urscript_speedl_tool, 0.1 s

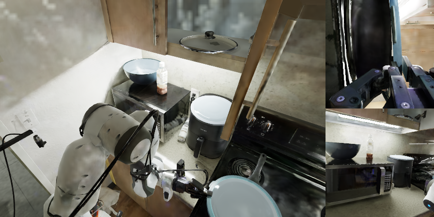R 209 749 349, 91 -11 -40, -10 -99 4, 14. Camera 883, 0 61 80, 100 0 0

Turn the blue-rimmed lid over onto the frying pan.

speedl(in_tool([0.000, 0.004, 0.001, -0.03, -0.01, -0.02]), a=5)
rq_move(125)
